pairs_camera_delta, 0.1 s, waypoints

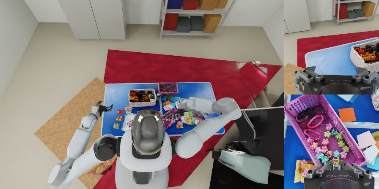R 330 201 1445, -27 44 85, -7 -89 44, 17. L -303 72 1297, 23 -41 88, 95 28 -12, 101. Camera 1432, 2 -46 -89

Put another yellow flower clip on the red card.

R: position x=-21 y=-21 z=-32 rotation rx=+0.1 ry=-0.3 rz=+0.5 grip=-14
